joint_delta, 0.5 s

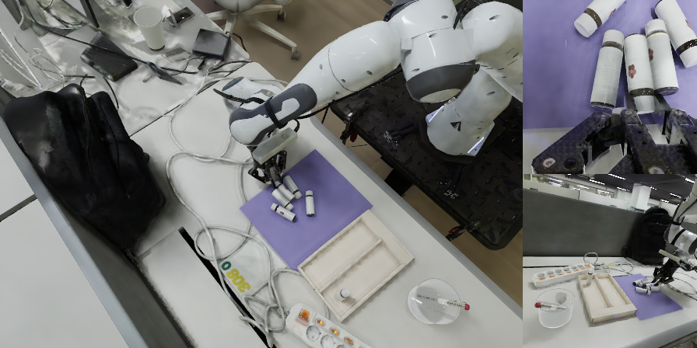R joints -17 52 -23 -97 52 110 20, 502 -253 23, 2 59 -80, 100 -4 0, 23. Camera 847 67 1041, -29 -33 -90, -76 65 1

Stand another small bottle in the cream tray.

R504468487491482476517477
